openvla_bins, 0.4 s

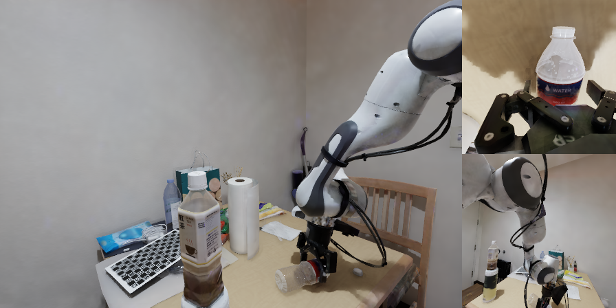R 257 378 710, -13 99 8, 34 12 -93, 88. Camera 515, -4 -99 -14

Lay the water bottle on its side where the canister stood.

128 126 128 128 128 128 255
